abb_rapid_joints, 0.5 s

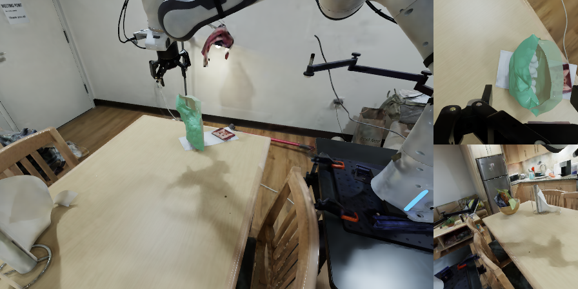R joints -26 51 27 -62 -40 112 -136, 774 -201 310, 8 -30 -95, -65 -74 18, 88. Camera 384 535 596, 23 -78 -59, -96 -28 0
MoveAbsJ [-26.0,50.9,26.9,-62.2,-40.1,112.3,-135.7], vmax, fine, tool0;
g_MoveTo 88.2;

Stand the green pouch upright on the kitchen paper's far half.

MoveAbsJ [-26.4,49.5,27.0,-63.5,-38.9,111.5,-136.6], vmax, fine, tool0;
g_MoveTo 88.0;
